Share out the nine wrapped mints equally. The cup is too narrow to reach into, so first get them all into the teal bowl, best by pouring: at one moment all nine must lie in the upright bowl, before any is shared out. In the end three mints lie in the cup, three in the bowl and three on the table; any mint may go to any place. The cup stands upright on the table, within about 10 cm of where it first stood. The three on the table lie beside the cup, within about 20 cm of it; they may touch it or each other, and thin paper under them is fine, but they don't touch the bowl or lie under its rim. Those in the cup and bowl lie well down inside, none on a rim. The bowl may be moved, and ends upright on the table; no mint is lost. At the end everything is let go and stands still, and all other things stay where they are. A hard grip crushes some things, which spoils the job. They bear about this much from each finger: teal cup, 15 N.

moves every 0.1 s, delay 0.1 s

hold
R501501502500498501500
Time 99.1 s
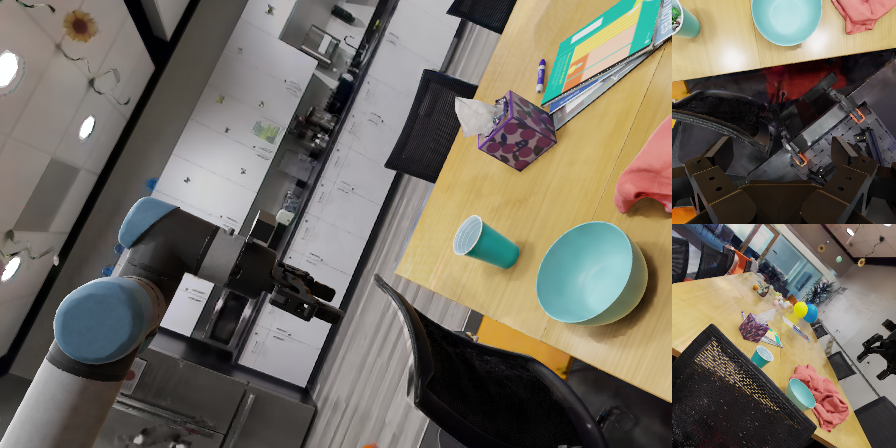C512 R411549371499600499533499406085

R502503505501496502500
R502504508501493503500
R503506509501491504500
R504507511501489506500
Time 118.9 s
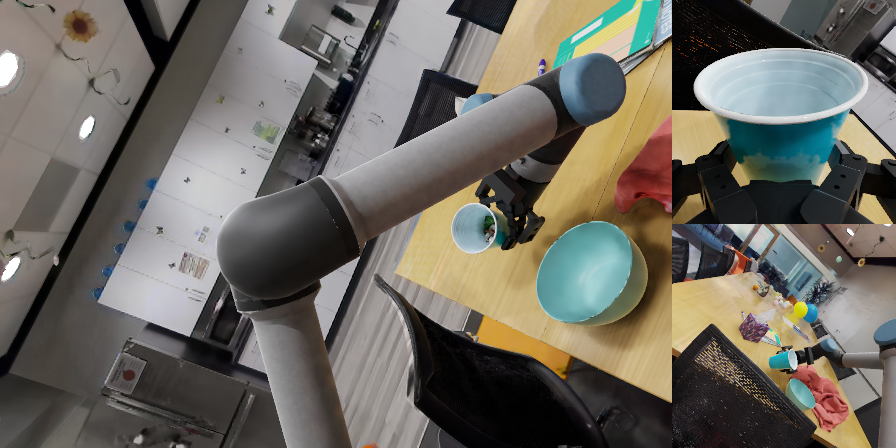C512 R445616431410530531510445583075

R509499488511490496500
R510499489511491497500
R509499488511491496500
R510499488511491496500
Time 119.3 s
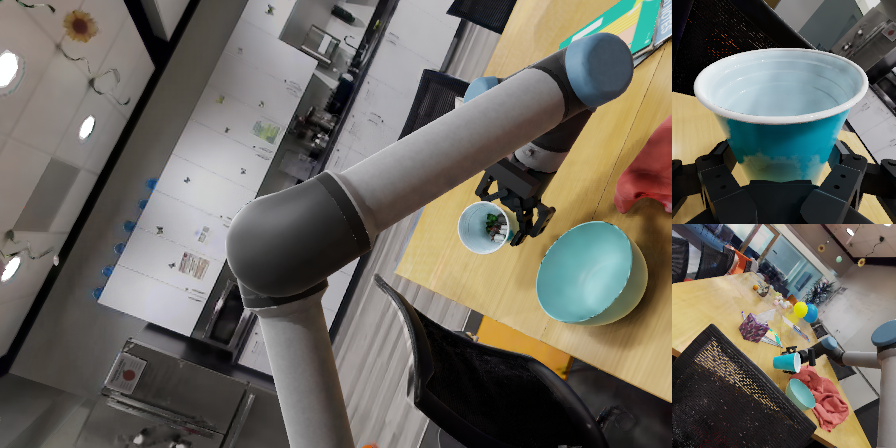C512 R448615427408531524498434575075

R509499488511491496500
R509499489513490496500
R509499488515490496500
R507500492511493497500
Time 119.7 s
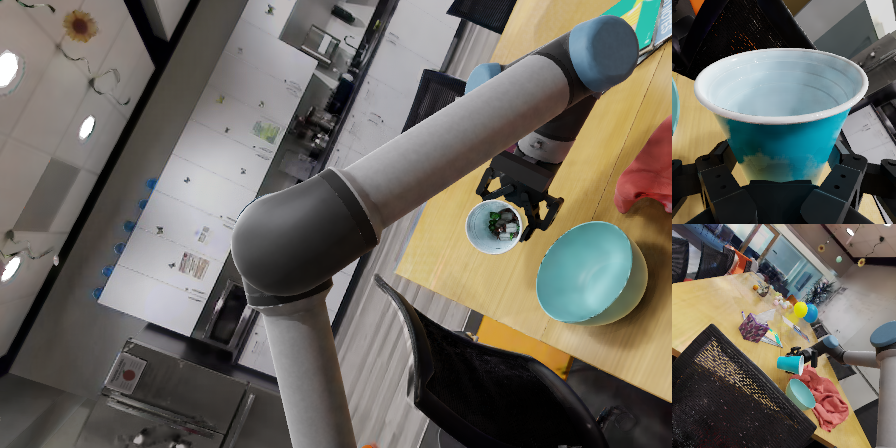C512 R451614423407532518486424563075

R504500493512494498500
R501500494515494498500
R500500493521493498500
R499500493521494498500
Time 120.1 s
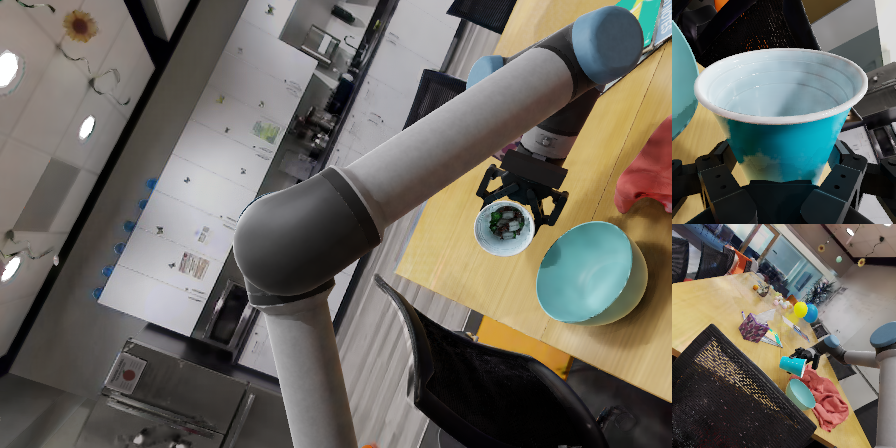C512 R452613420407532516478414546075

R499499493521494498500
R499499492521494498500
R499498491521494498500
R499497490521494498500
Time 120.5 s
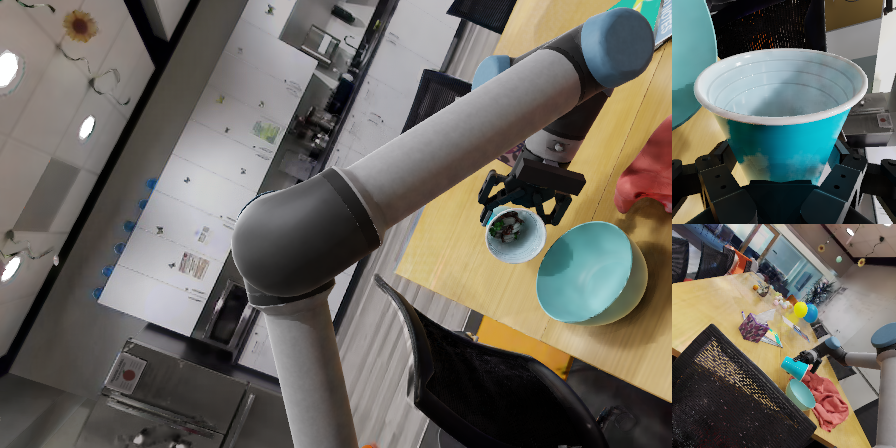C512 R452613417406529517474406520075

R499497489521494498500
R499497488521493498500
R499497487521494498500
R499496487522494498500
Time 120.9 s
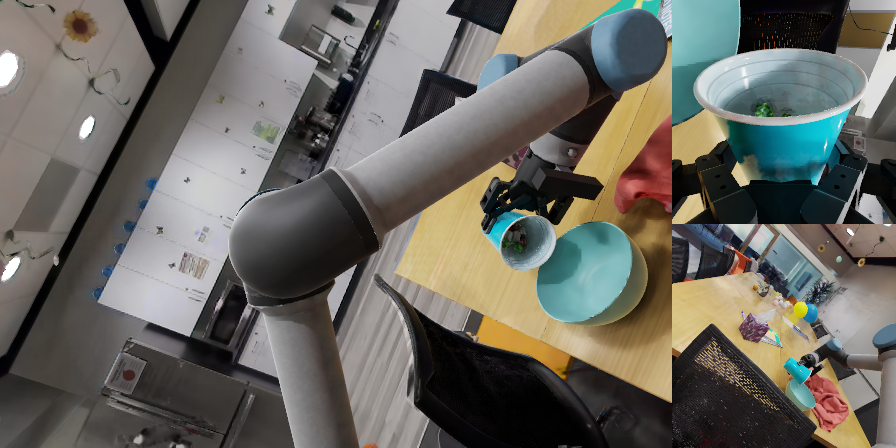C512 R452612413405527517472404492075

R500495486522494498500
R500495485521493498500
R501494485520494498500
R501495486518495499500
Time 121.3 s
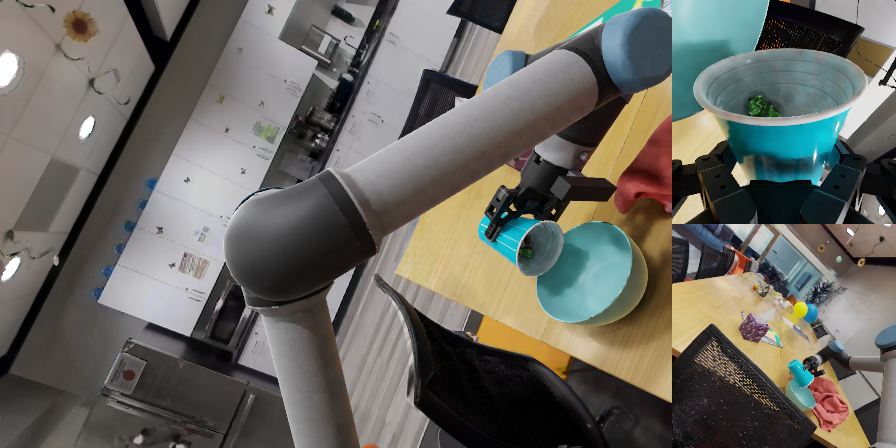C512 R452610408404524516472411465075

R501495489514496499500
R501496490512497499500
R501496491512497500500
R501496490512497500500
